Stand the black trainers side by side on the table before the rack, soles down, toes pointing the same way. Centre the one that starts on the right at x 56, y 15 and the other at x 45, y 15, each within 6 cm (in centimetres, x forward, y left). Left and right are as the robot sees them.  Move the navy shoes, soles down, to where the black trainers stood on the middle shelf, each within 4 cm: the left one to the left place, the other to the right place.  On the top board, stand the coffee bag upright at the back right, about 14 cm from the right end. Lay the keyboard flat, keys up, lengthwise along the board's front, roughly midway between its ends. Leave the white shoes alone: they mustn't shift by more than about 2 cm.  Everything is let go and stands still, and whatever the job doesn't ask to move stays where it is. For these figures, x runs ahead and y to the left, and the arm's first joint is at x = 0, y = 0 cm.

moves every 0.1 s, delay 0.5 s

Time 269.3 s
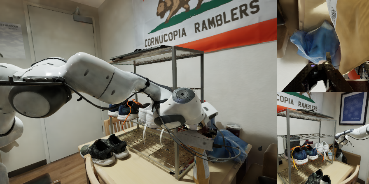C507 R573578404546570555423501564045e435500342

R498501500
R498502500
R498501500
R487492489500500500519
R476483479501499500519
R469485473503499499520
R464489470504499499511
R464499472505499499500
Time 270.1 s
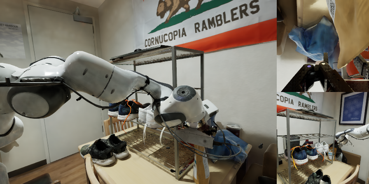C507 R573575405546569556423500563050e435499340

R465508476505499498500
R471511479506500497500
R475511481507501496500
R480511483508501496500
R483513485510501495500
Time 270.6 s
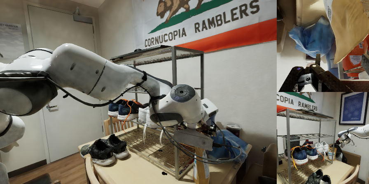C507 R566572398544566561421497561073e430495332

R486519486512502494500
R489524488515502494500
R495525487517502492500
R501523485517503490500
R505515488514503491500
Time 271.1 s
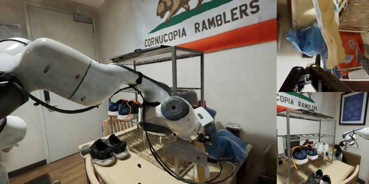C507 R556575391545559567419494558073e425496319

R508513491512504492500
R509511494509504494500
R510509497507504494500
R511508497506503495500
R511508496505503496500
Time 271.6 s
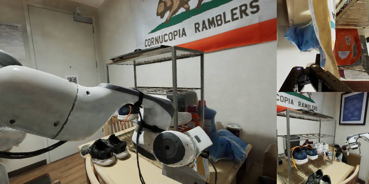C507 R553582386548545576418492557073e423507304

R511507495504503497500
R511507498503501493500
R511507501502499490500
R510506502502499490500
R508505502502500493500
